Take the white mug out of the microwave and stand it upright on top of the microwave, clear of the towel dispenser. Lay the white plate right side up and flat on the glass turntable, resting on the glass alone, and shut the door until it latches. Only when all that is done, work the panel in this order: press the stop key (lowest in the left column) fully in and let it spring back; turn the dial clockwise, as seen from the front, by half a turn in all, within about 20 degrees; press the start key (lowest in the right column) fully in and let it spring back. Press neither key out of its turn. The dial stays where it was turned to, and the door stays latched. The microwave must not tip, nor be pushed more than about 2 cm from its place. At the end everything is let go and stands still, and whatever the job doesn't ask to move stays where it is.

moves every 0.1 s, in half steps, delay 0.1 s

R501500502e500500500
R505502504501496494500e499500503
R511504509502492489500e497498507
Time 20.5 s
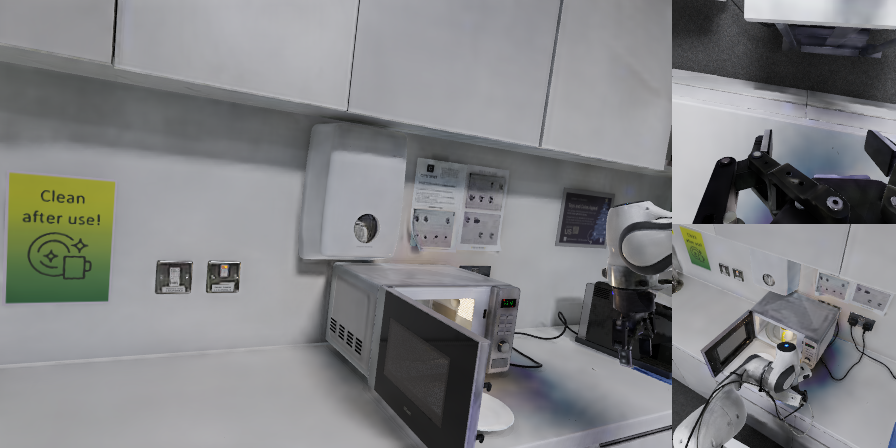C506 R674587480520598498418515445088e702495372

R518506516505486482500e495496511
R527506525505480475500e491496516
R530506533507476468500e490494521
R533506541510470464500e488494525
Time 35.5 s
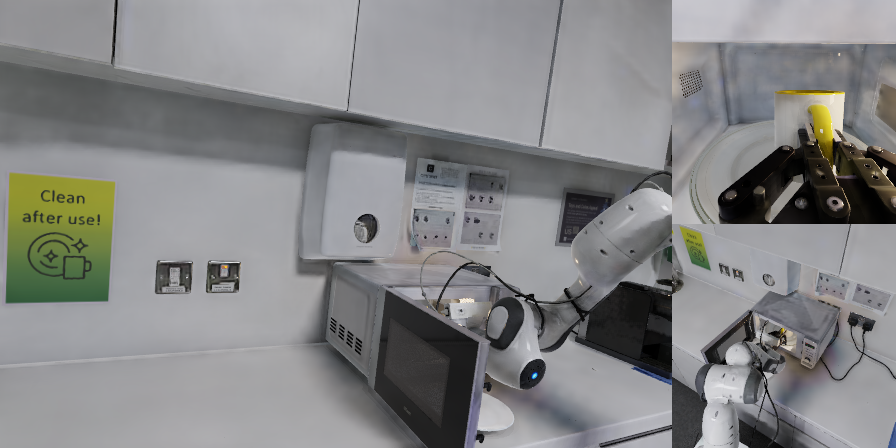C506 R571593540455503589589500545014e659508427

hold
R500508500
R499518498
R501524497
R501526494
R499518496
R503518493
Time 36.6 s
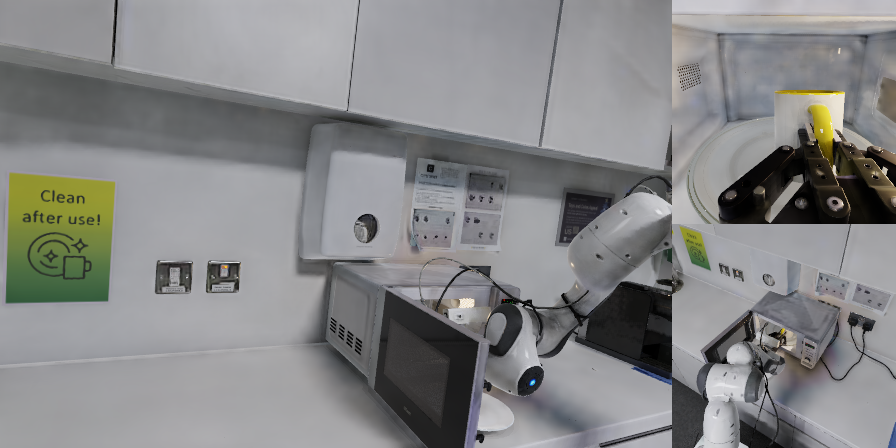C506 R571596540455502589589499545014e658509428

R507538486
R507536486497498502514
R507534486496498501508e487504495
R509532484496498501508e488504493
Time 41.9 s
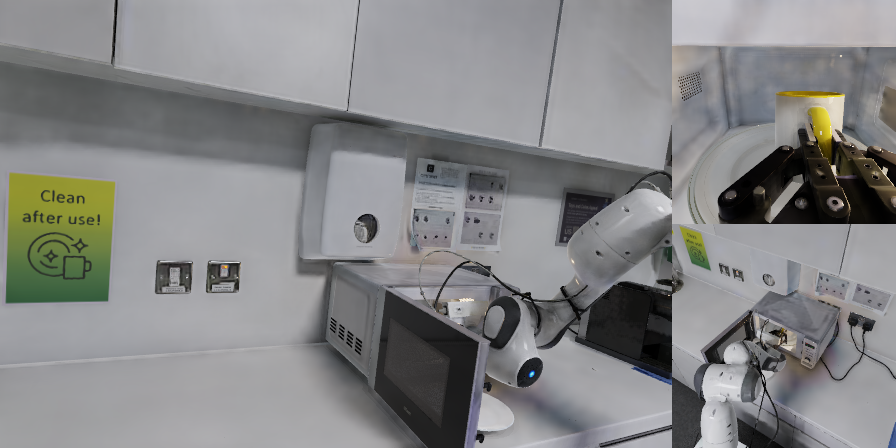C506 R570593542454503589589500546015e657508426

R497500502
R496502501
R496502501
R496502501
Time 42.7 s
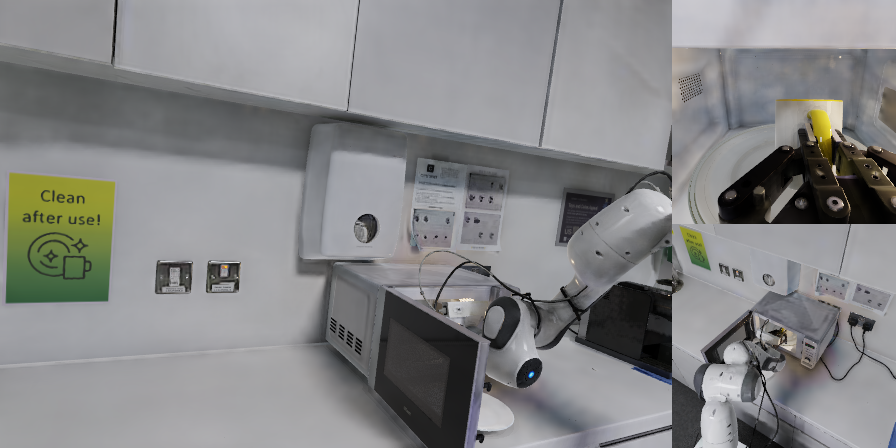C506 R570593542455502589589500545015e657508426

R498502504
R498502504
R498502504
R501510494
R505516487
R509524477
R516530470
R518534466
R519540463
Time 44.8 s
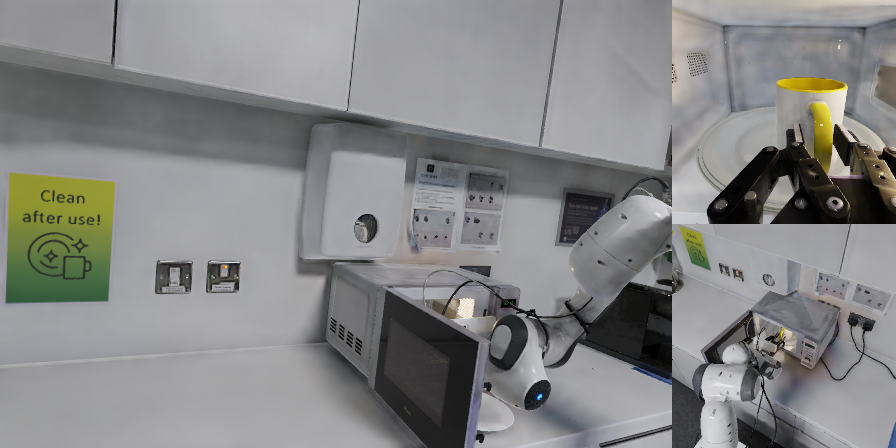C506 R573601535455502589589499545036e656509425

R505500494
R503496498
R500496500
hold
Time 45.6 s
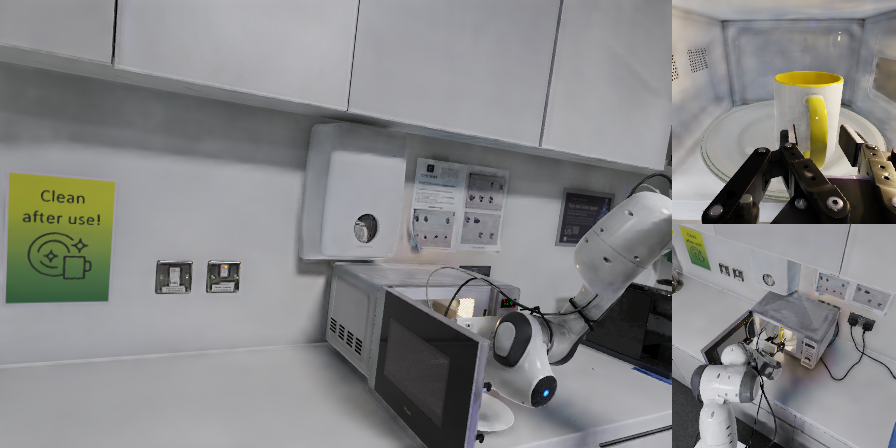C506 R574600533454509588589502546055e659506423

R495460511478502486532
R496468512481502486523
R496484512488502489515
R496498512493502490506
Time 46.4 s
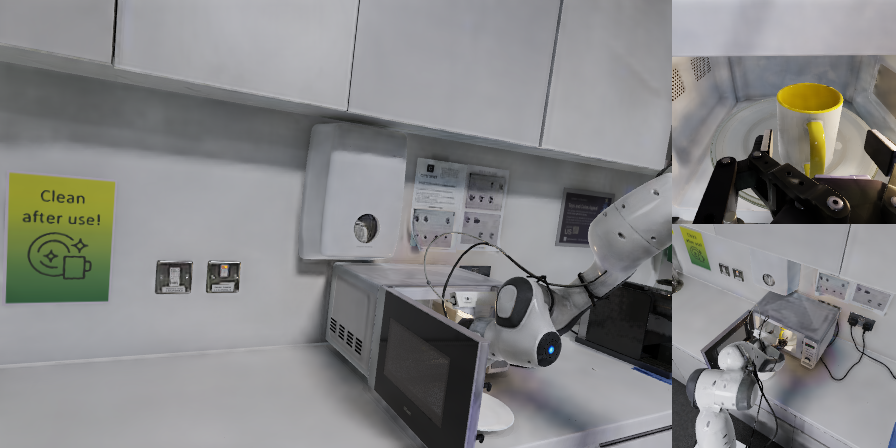C506 R574593532454521586589502546088e663503420

R495506513
R492506510
R493508507
R493506504
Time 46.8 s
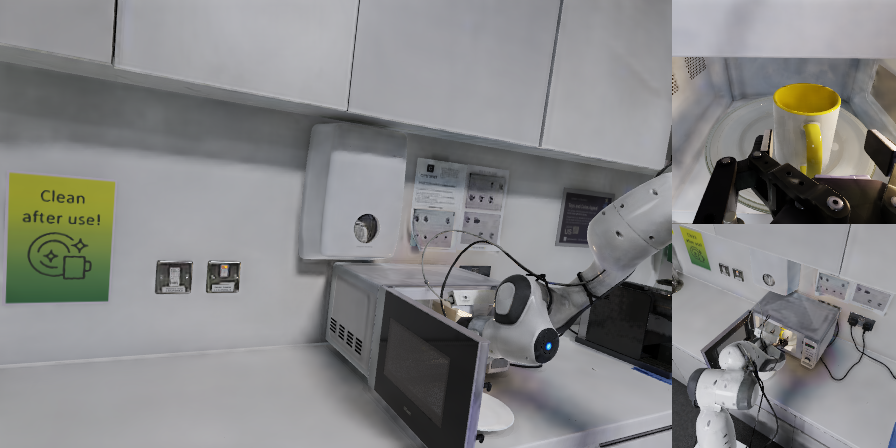C506 R574594534456523587589500545088e663503420

R496504501
hold
hold
hold
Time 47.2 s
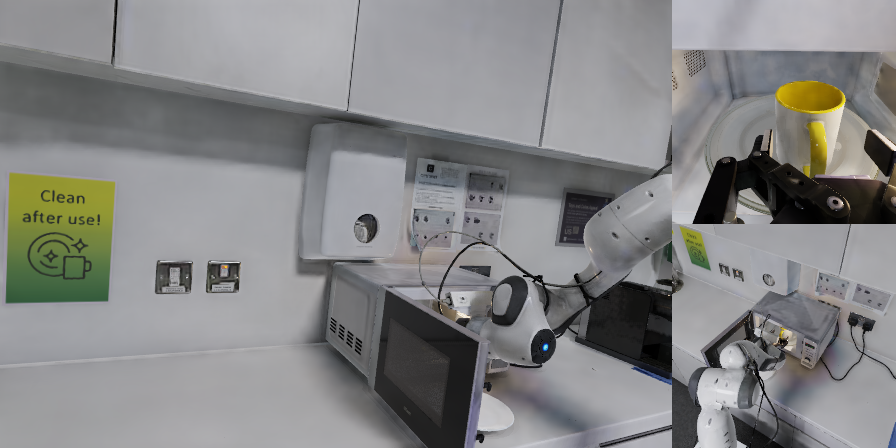C506 R573594534456523587589500546088e662504421

R503498498
R503498498
R503498498
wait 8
R493500514
R486502529
R484502530
R477506537
R474512540
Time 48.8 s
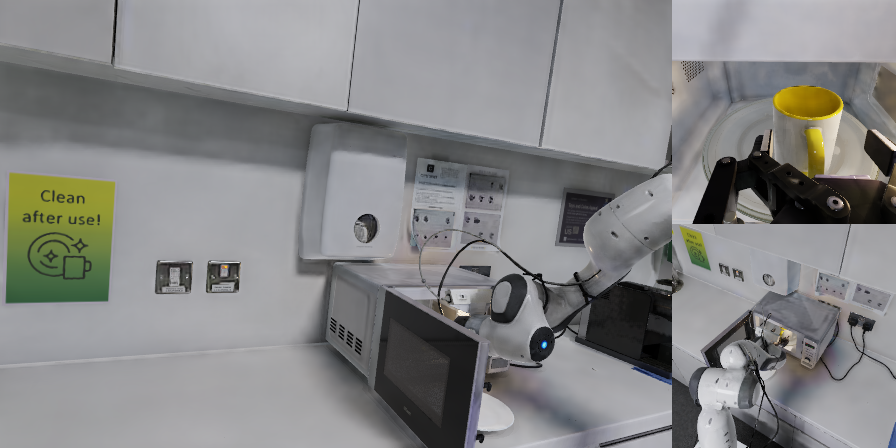C506 R573593536456523587589501545088e662504422

R473516538
R471518536
R473516535
R475516534
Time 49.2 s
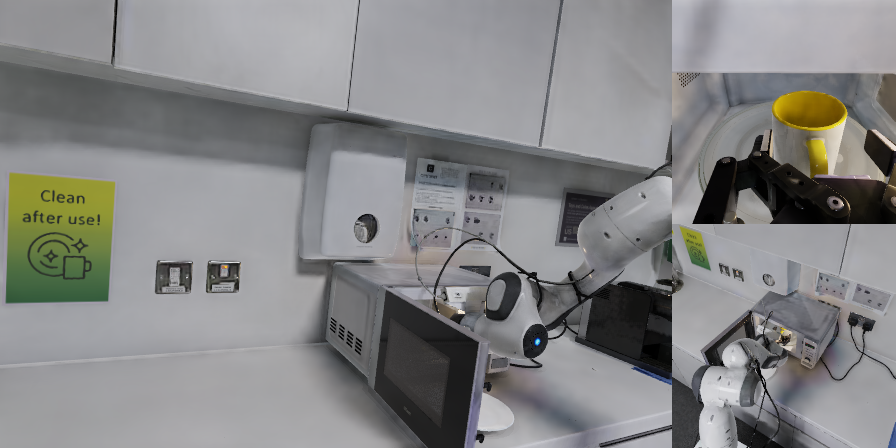C506 R571593540456523587589501545088e660506424

R476514533
R478514532
R478512532
R481512525
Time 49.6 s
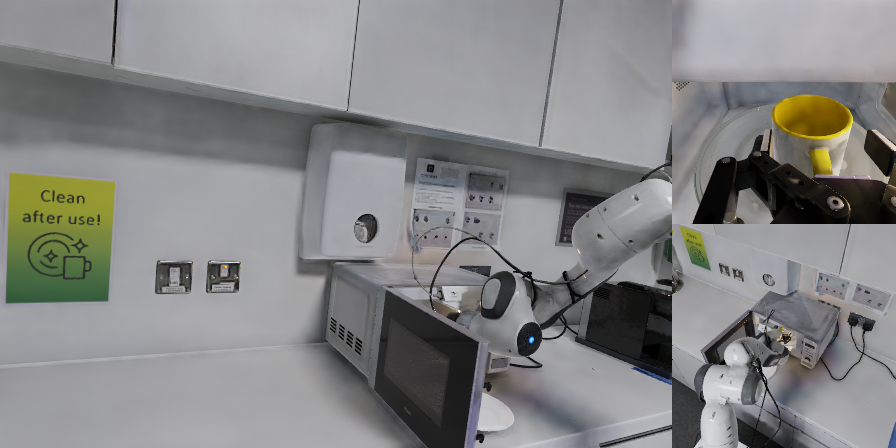C506 R569593543456523587589501545088e659507426

R483512521
R484514516
R487514513
R487514513
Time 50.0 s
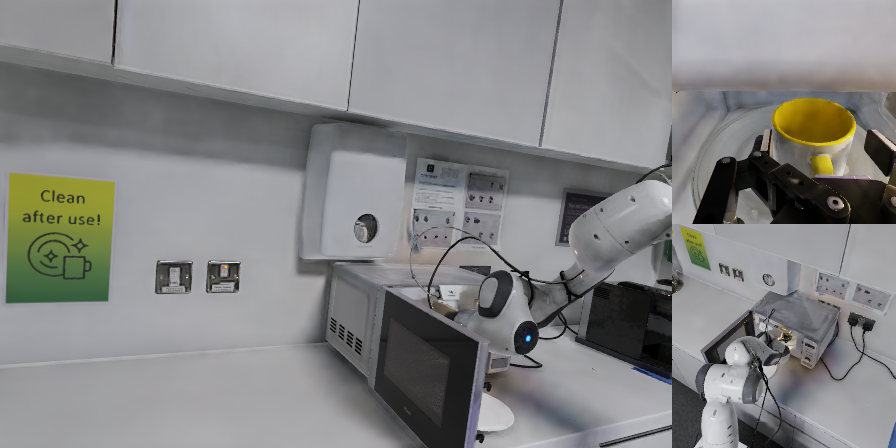C506 R569593544456523587589501545088e659508427

R489512512
R491510511
R493508507
R496504505
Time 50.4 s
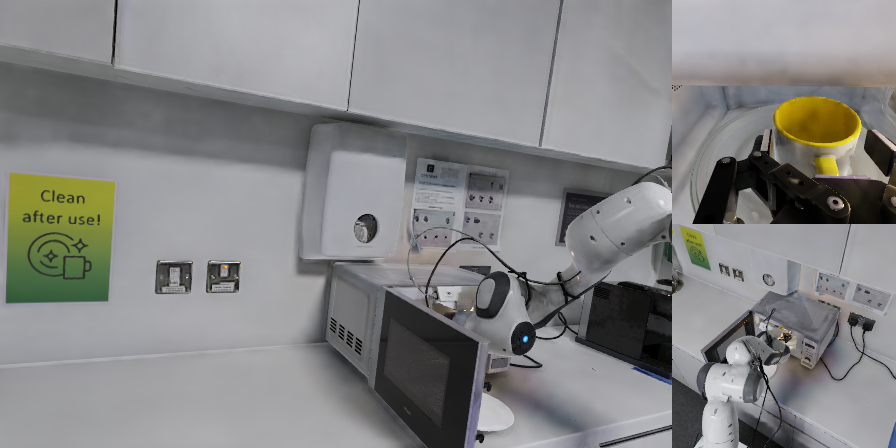C506 R568595545456523587589501545088e657509428

hold
hold
R501496497
R499498496
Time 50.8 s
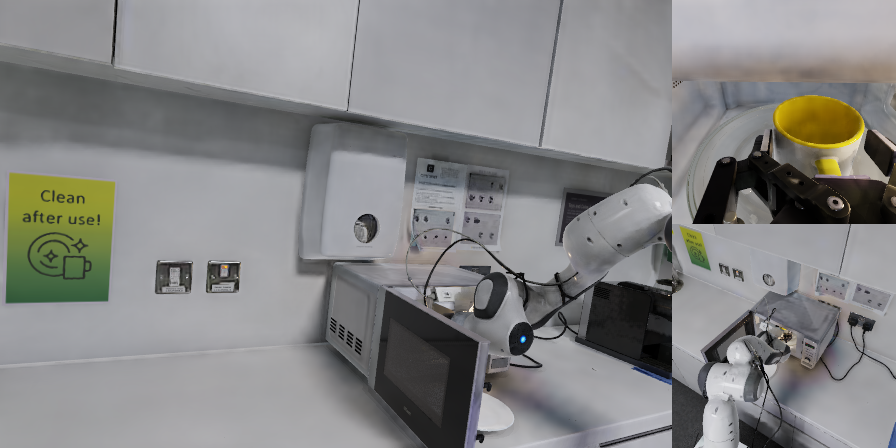C506 R567595546456523587589500545088e657510428

R499498496
R499498496
R499498496
R499498496
R501498497
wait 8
R503498498501500502460
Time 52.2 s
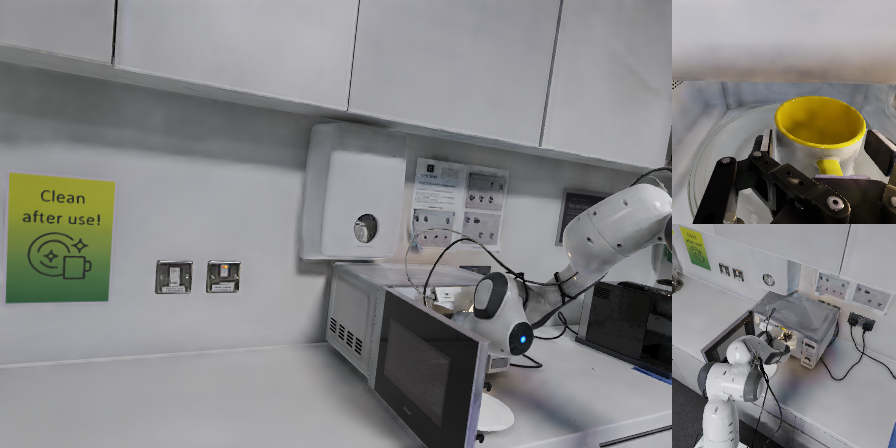C506 R567595546456523587589500546088e657510428

R503498498501500502460
R503500498501500502460
R502500499499502503460
R502500499499502503460
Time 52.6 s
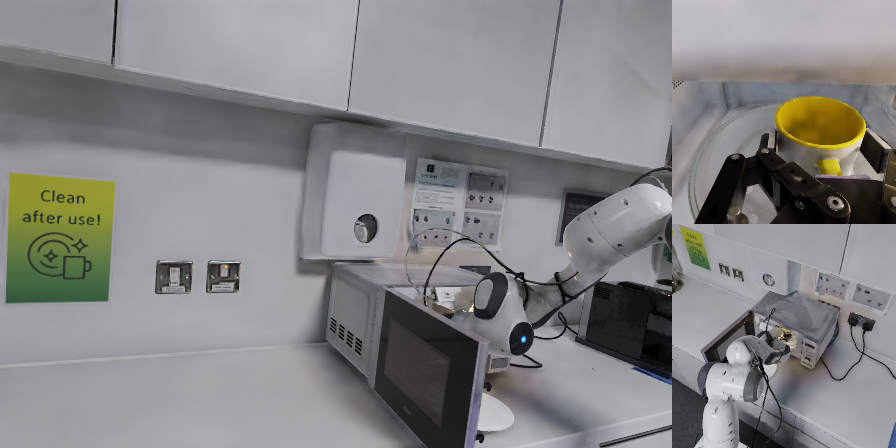C506 R567595545455523586589500546078e657510428

R502500499499502503460
hold
hold
hold
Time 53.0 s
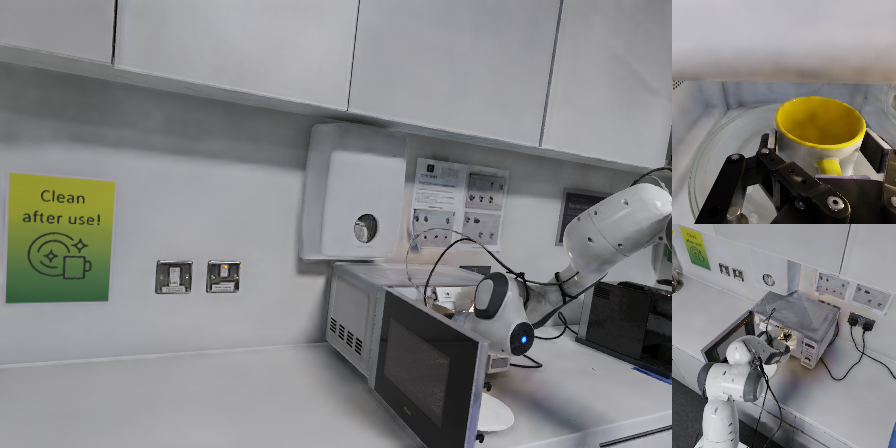C506 R567595545455523587589500546078e657510428

hold
R501490497
R502480496
R503472493
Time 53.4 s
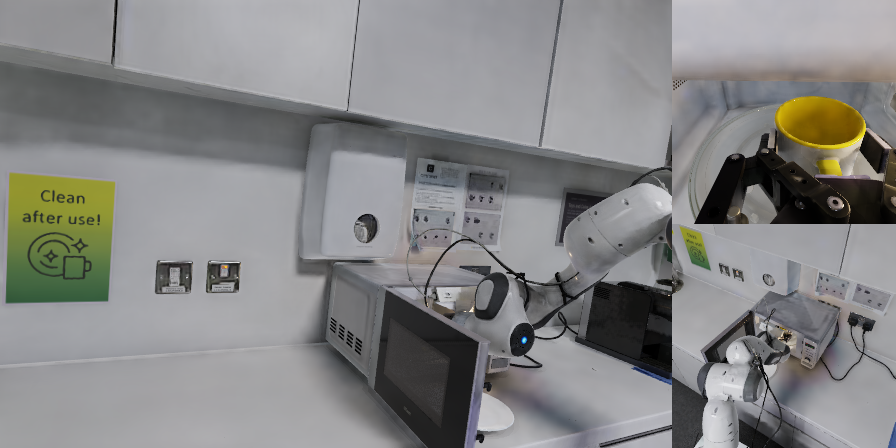C506 R567595545455523587589501546078e657509428

R503462493
R502464496
R502468499
R501474502
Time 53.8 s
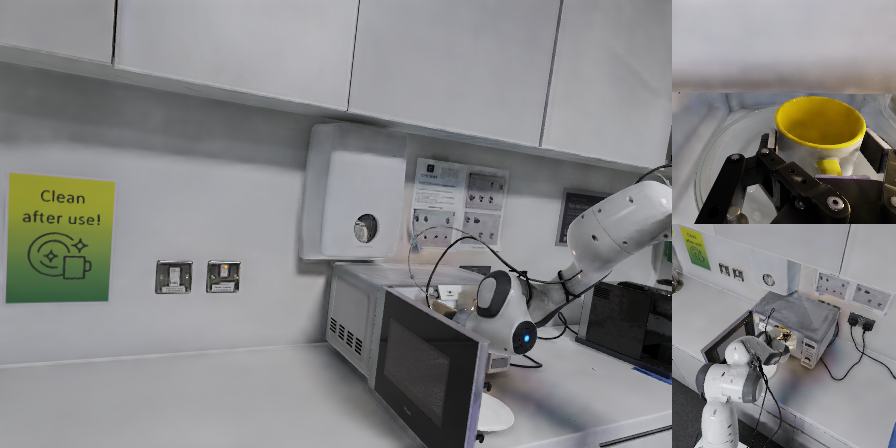C506 R568593544455522587589501546078e658508427

R501480504
R499482506
R499484506
R498488504
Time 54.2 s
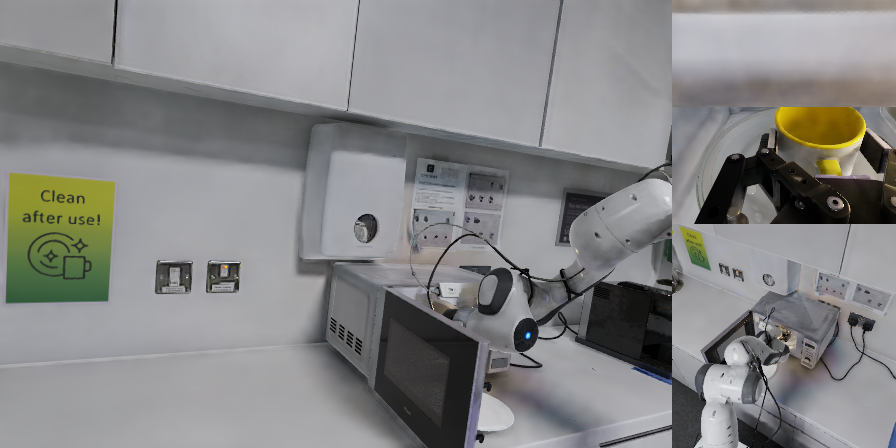C506 R568591544456523587589502545078e659508426

R496492505
R496496505
R496500505
R496502505
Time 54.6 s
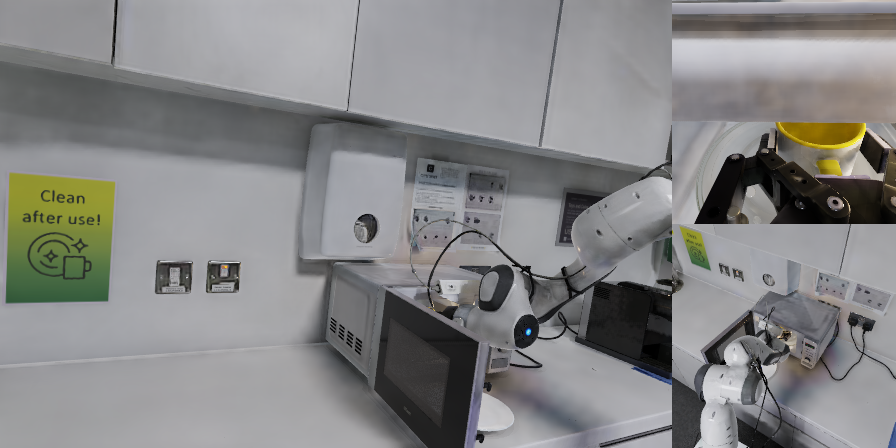C506 R568590544456523587589501545078e659507426

R495504503
R497504502
R497504502
R497506502
R497504502
R497504502
R497504502
hold
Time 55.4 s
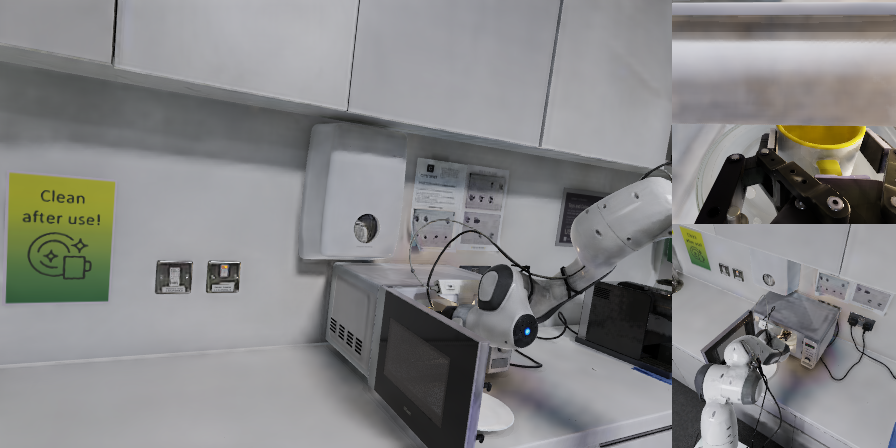C506 R568590544456523587589501545078e659507426

hold
hold
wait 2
R516496477500502500490
R529496454500506500490
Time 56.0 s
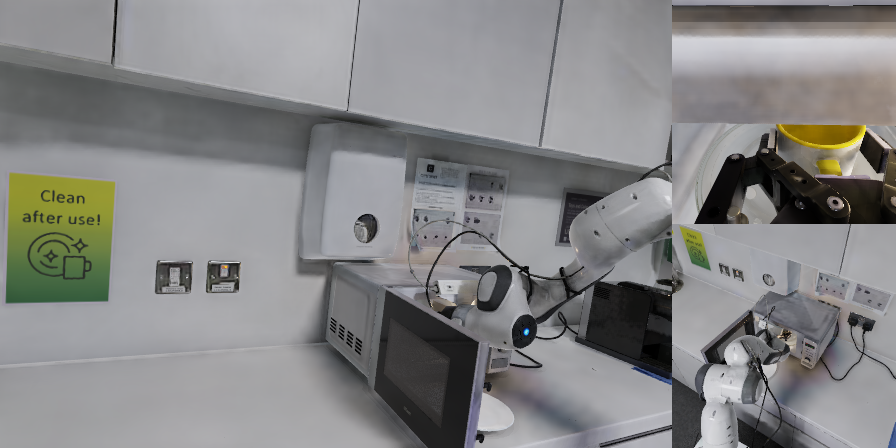C506 R568591544456523587589501545078e659507425

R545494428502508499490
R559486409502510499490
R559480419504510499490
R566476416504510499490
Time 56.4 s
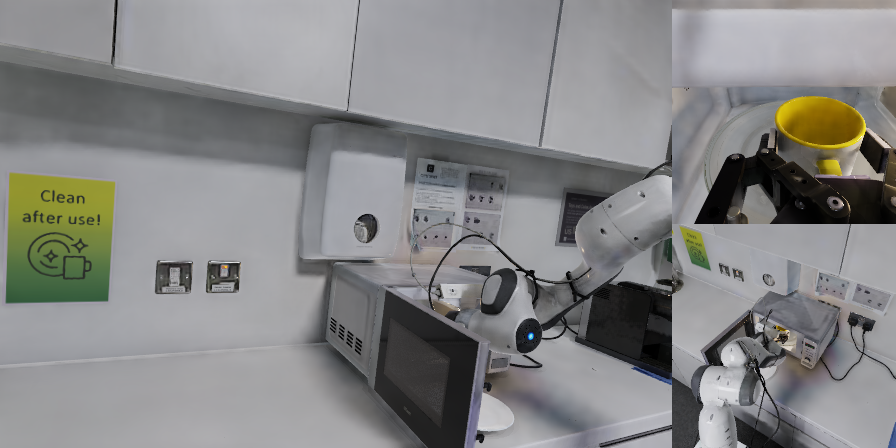C506 R570592536459525588591501542078e661504421

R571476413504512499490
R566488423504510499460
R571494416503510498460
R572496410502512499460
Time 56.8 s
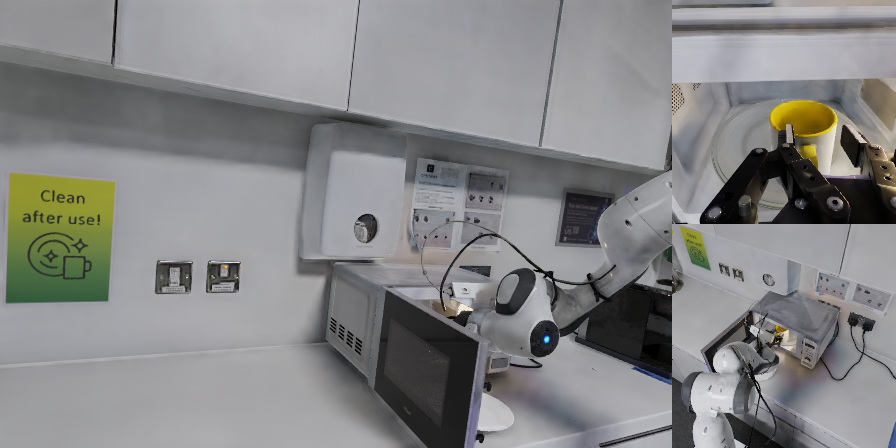C506 R576588527463523590593501538044e667500415

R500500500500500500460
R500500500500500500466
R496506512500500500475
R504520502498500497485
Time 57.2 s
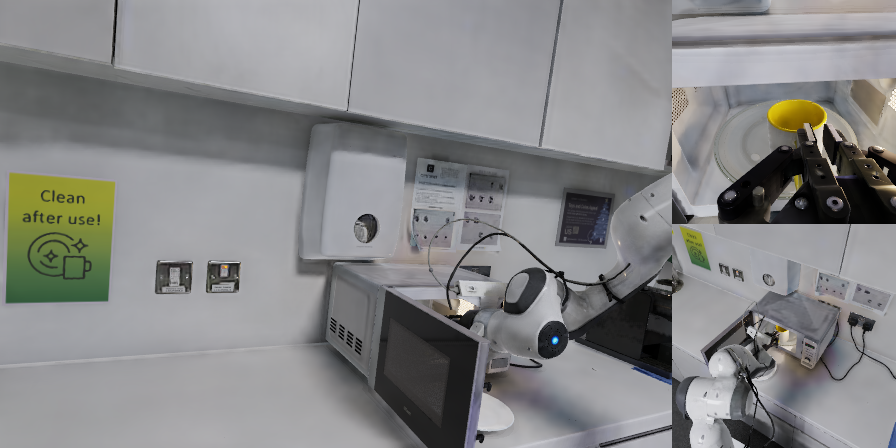C506 R577585525464522591593502536011e669498412

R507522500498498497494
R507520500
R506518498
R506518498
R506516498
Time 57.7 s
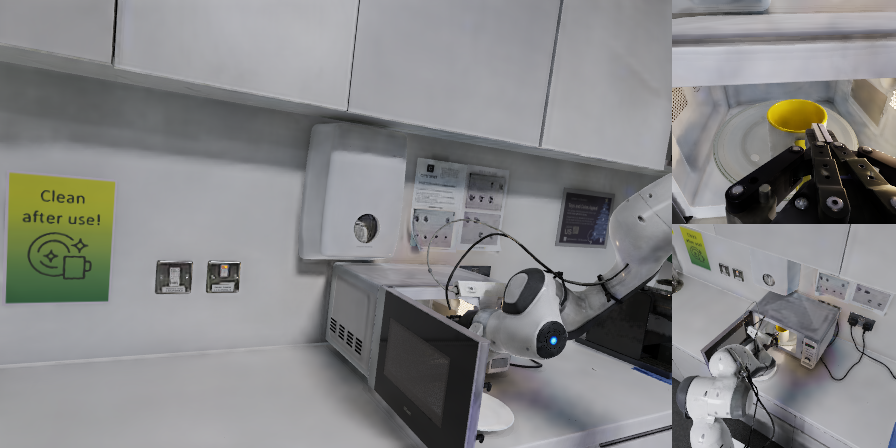C506 R577586525465522591593502536000e669498412

R504512499
R503506498
hold
R499498496
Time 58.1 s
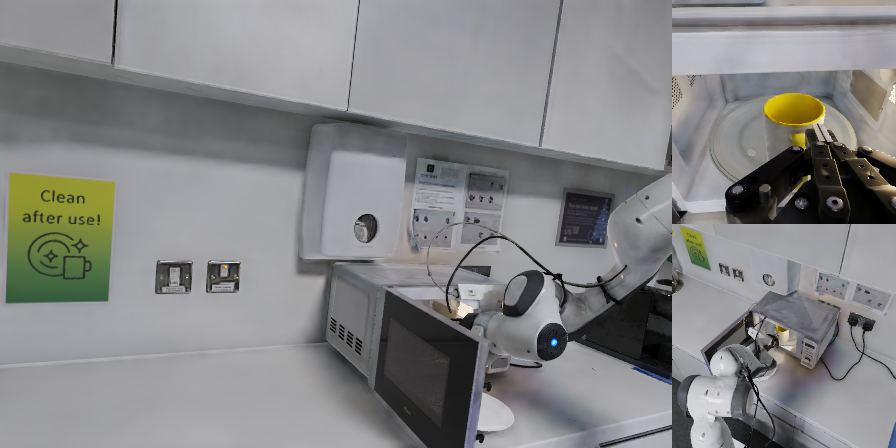C506 R578588525465524590593501536000e668499413

R498498494
R499498496
R501498497
hold
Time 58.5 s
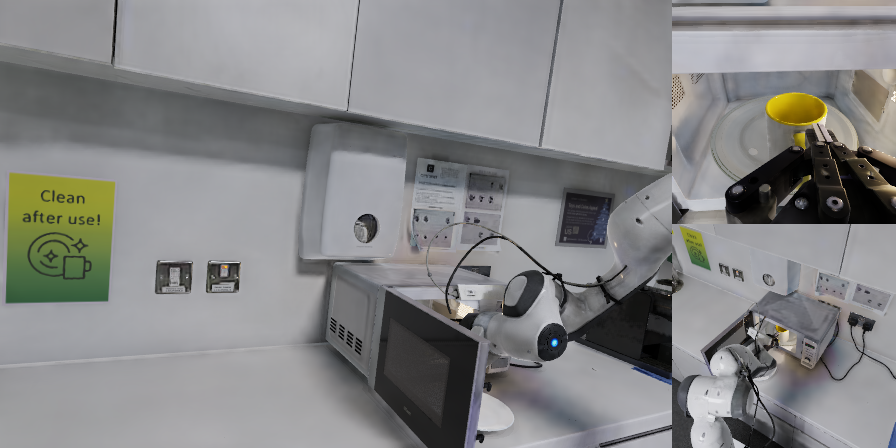C506 R577588525464523590593501537000e668499413

hold
hold
hold
hold
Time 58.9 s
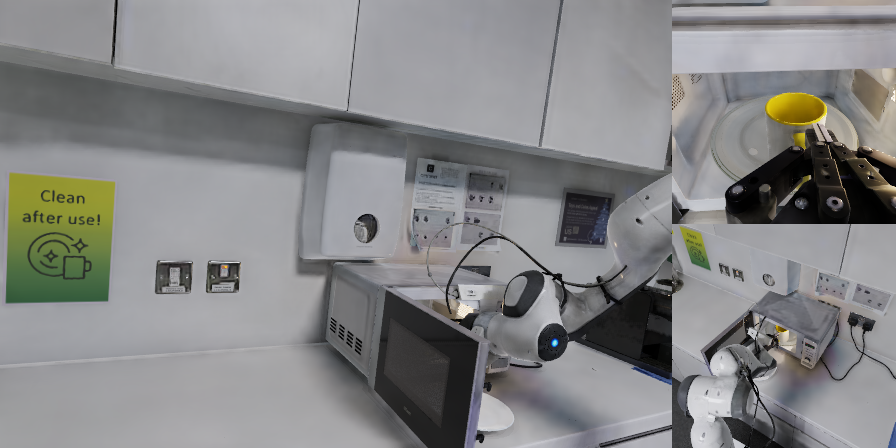C506 R578588525464524590593501537000e668499413

R502496499
R496502505497500499540
R491506508495498496540
R486512515491494494540
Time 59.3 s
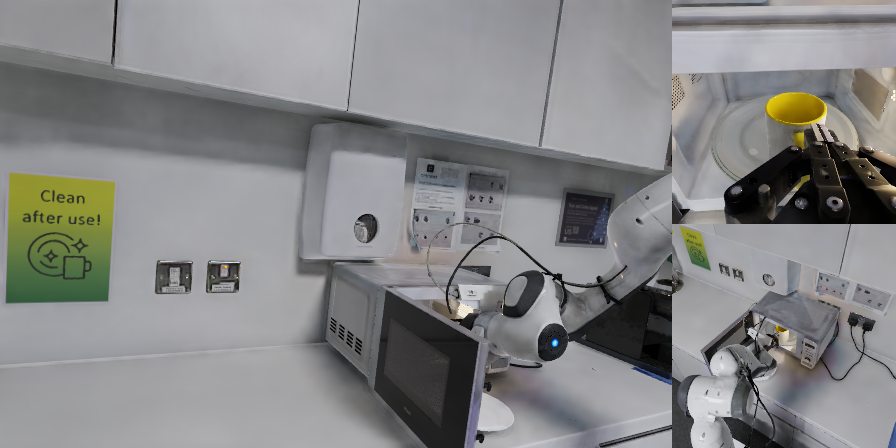C506 R578589525464524590593502537011e668499413

R480514523490494492540
R480510523493494493540
R478514527494494492540
R476518526493494490540
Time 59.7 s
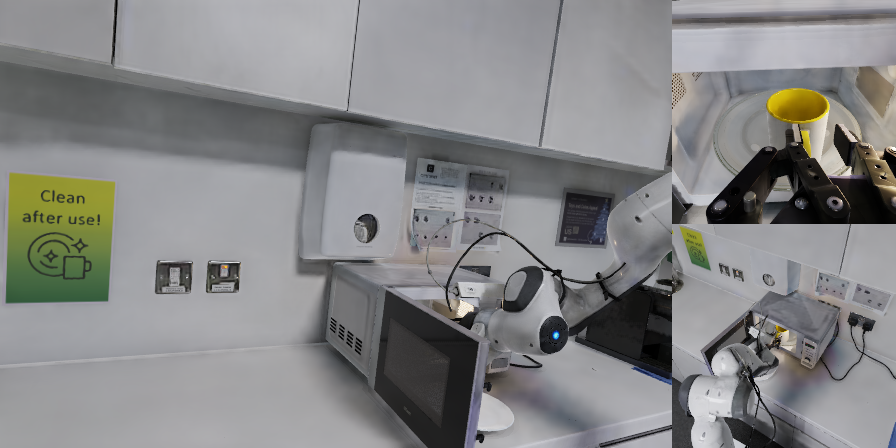C506 R577589526462528588592503539046e668499414

R475520527493494490540
R476520529493494490533
R474520530493494490524
R474520530493494490515
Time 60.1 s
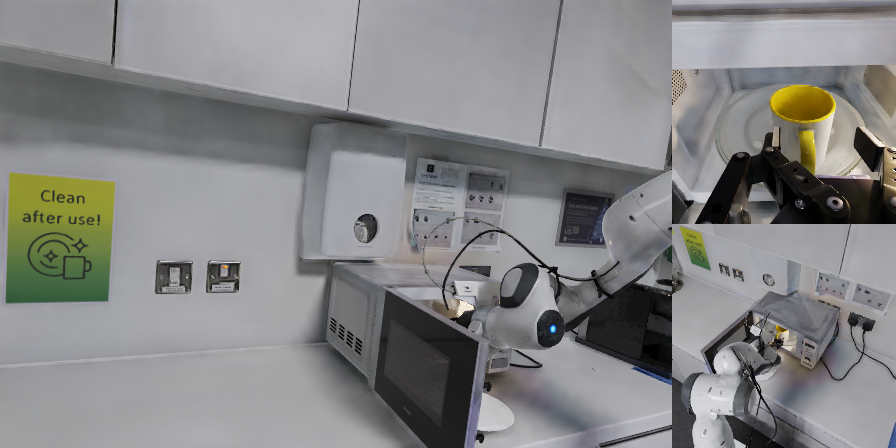C506 R575591527460533586591502541081e667500416

R479518526496496491507
R481514522497498492500
R485512517500498493500
R487510516500498493500
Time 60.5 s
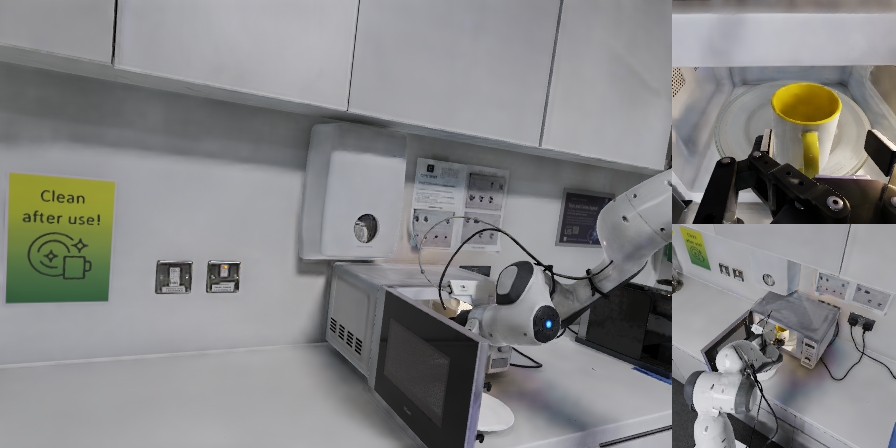C506 R574592529460535585591501542088e666501417

R488508515498498494500
R488508515498498494500
R490508514
R491506508
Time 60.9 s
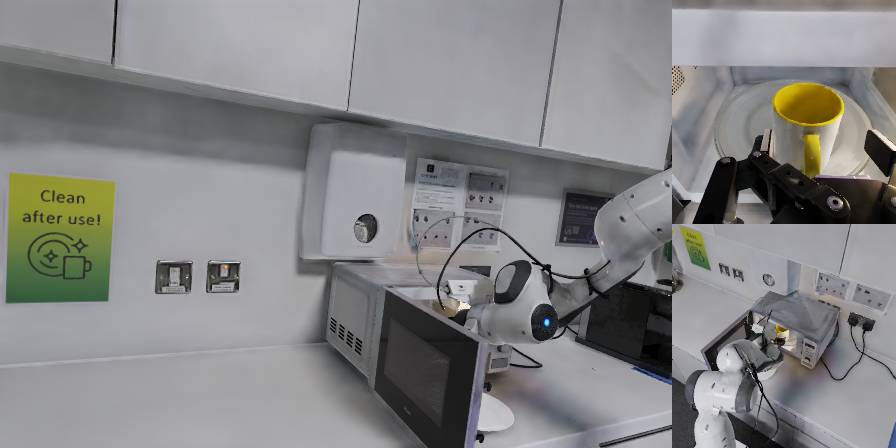C506 R573592530460536584590500543088e665502418

R495506503
R497502499
hold
R499498496
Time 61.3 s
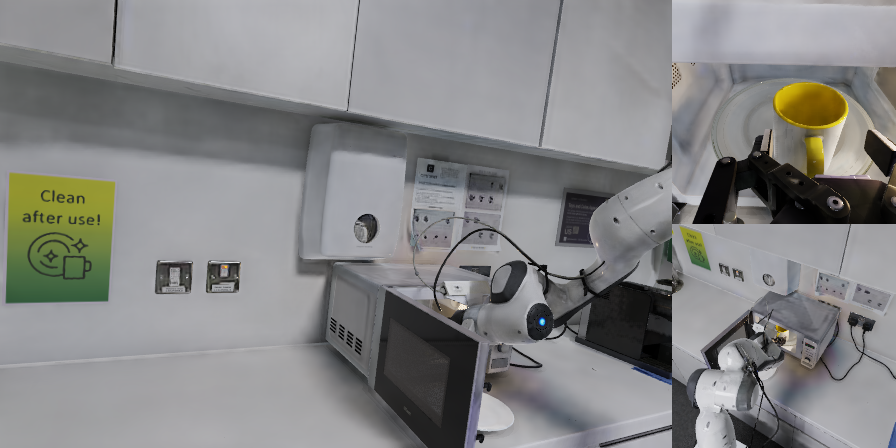C506 R573593531460536584590499543088e664502419

R502498496
R502498496
R503498498
R503498498
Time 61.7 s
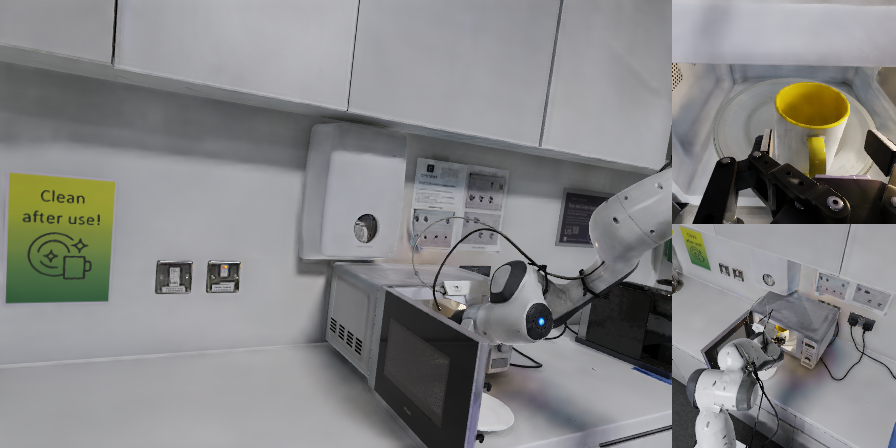C506 R572593531460536584590499543088e664502419

R503498498
R503498498
R503498498
R503498498
R503498498
R503498498
R503498498
R503498498
R503498498
R503498498
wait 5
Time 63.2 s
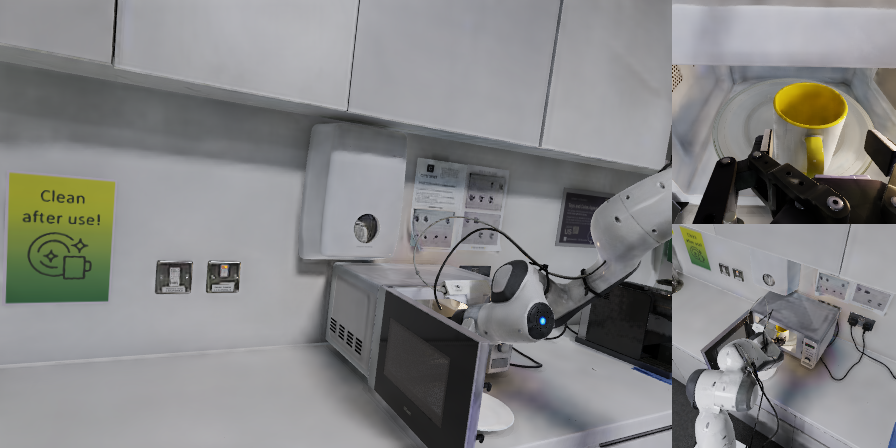C506 R573593530460536584590499543088e664502419

hold
R494502509501502502500
R490502517
R484502526504502502500
R479504533505504504500
R474506540
R470512545
R473512538
R474514540
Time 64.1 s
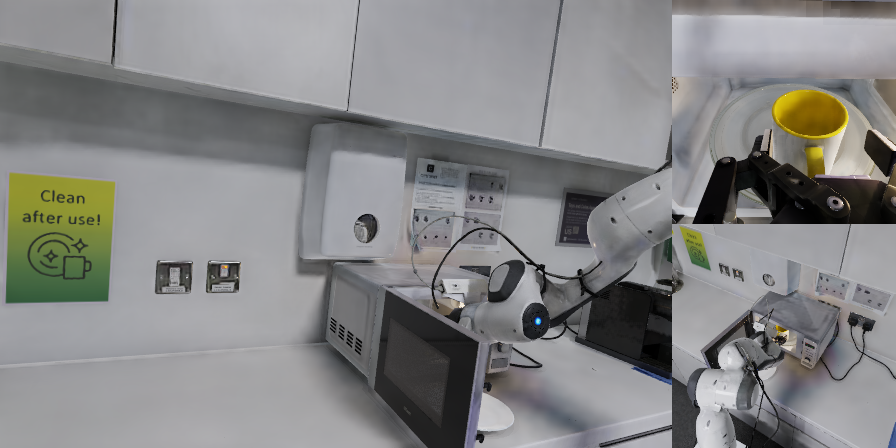C506 R571592534461534585591499542088e663503420

R475514538
R477512537
R477512537
R477514537
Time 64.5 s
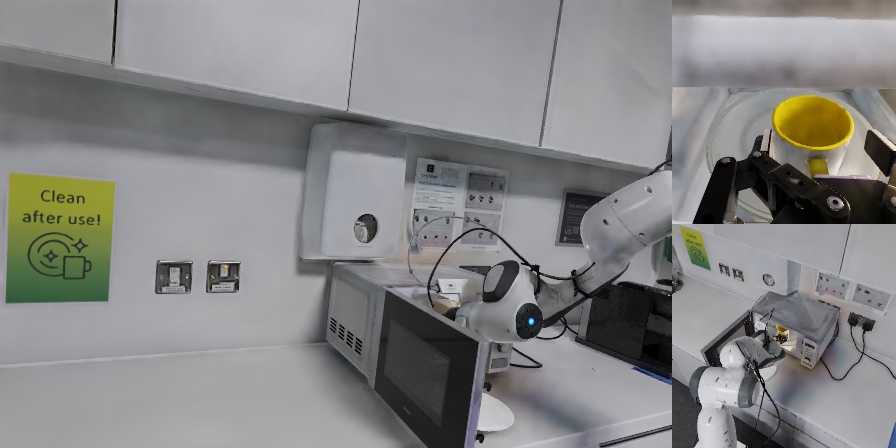C506 R570593537461534586591499542088e661505422

R476514536
R478516532
R482516527
R483514521
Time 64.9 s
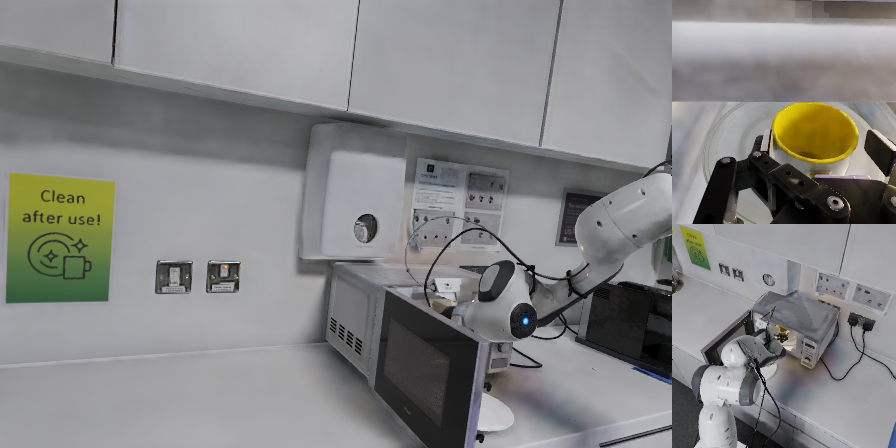C506 R569593539461533586591499541088e660506424

R485514517
R487512516
R488512515
R490512514
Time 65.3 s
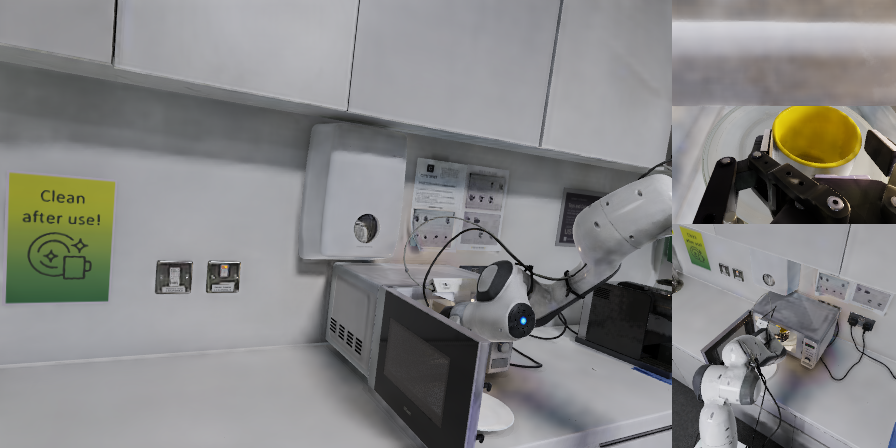C506 R568593540461533586591500541088e659507425

R492510510
R493506504
R496502501
R498498497
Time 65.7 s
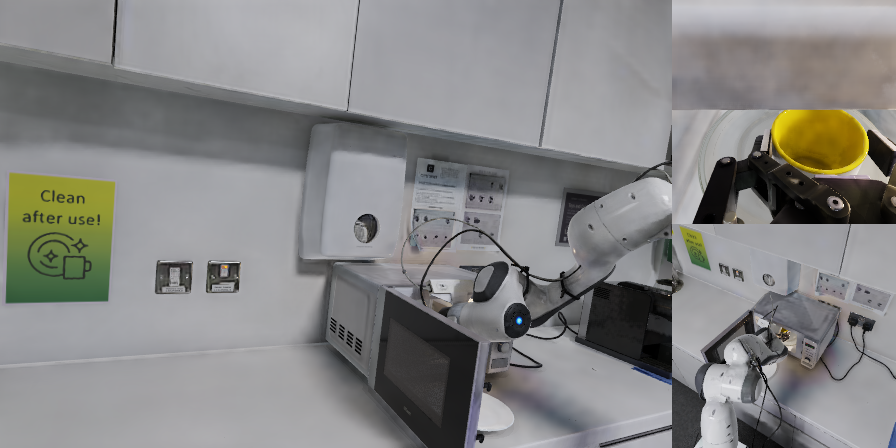C506 R567595542461534586591500541088e658508426

R499496496
R502496496
R503498498
R503498498
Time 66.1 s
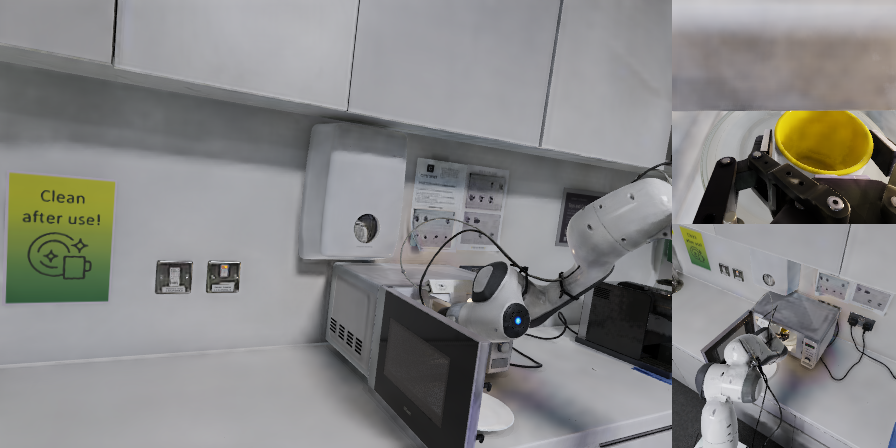C506 R567594542461534586591500542088e658508426

R503498498
R502498496
R502498496
R502498496
R503498498
R503498498
R503498498
R503498498
R503498498
R503498498
R503500498
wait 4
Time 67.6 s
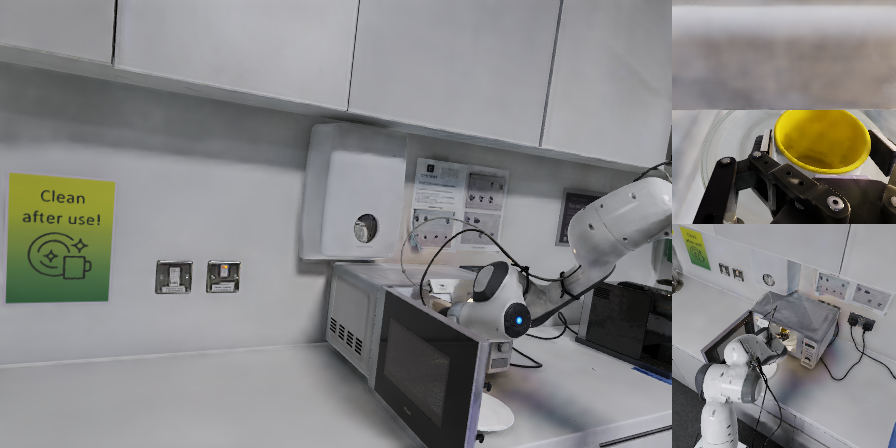C506 R567595541461534586591500542088e658508426

hold
R500500500500500500460
R500500500500500500460
R500500500500500500460
R501500502500500500460
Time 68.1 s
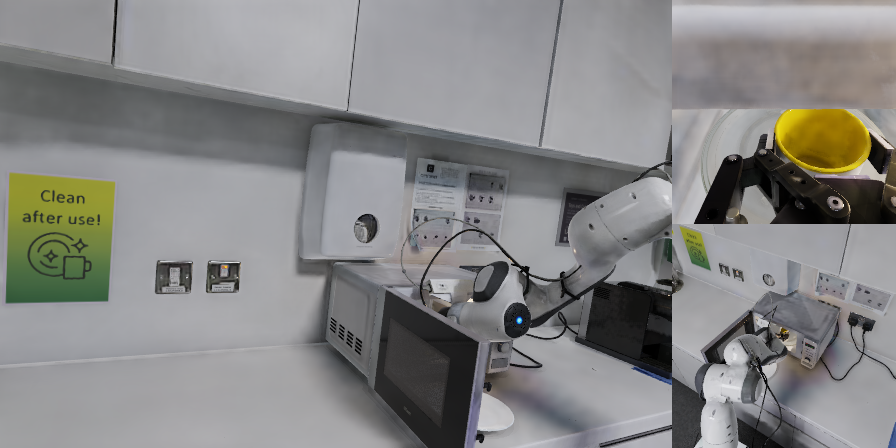C506 R567595541461534586591500542081e658508426

R501500502500500500460
R501500502500500500460
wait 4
R502494496
R504488492
R507482486
R509476482
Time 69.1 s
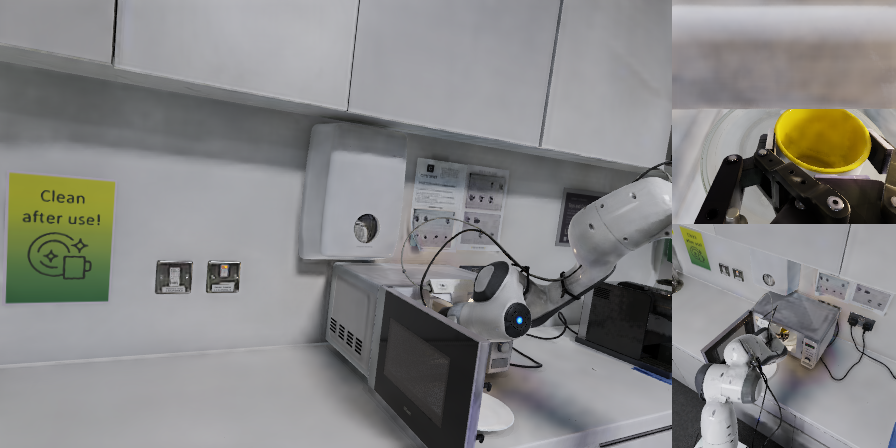C506 R567594541461534586591500541081e658508426

R510472479
R507468478
R503470483
R498474487
